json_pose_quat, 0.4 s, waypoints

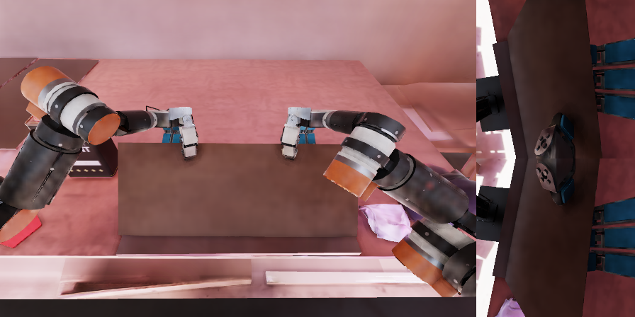R 574 -156 170, -46 9 -88, -79 41 46, 10, tips -98 -72 131, -85 -90 120, -60 -106 116, -35 -122 112. L 574 143 168, -47 -5 -88, 82 36 -45, 10, tips -99 73 130, -84 91 118, -58 105 115, -31 118 106. Base. Head 0 47. Camera 128 1 642, 68 -1 -73, -1 -100 1
{"right": {"position": [0.574, -0.156, 0.170], "rotation": [0.177, 0.519, -0.819, -0.168], "gripper": 0.010, "thumb": [-0.098, -0.072, 0.131], "index": [-0.085, -0.090, 0.120], "middle": [-0.060, -0.106, 0.116], "ring": [-0.035, -0.122, 0.112]}, "left": {"position": [0.574, 0.143, 0.168], "rotation": [0.184, -0.546, -0.802, 0.157], "gripper": 0.010, "thumb": [-0.099, 0.073, 0.130], "index": [-0.084, 0.091, 0.118], "middle": [-0.058, 0.105, 0.115], "ring": [-0.031, 0.118, 0.106]}, "base": [0.000, 0.000, 0.000], "head": [0.000, 0.820]}

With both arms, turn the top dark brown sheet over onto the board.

{"right": {"position": [0.586, -0.157, 0.149], "rotation": [0.199, 0.514, -0.814, -0.181], "gripper": 0.011}, "left": {"position": [0.586, 0.143, 0.148], "rotation": [0.205, -0.542, -0.797, 0.170], "gripper": 0.011, "index": [-0.085, 0.092, 0.118], "middle": [-0.058, 0.105, 0.114], "ring": [-0.031, 0.117, 0.106]}, "head": [0.000, 0.817]}
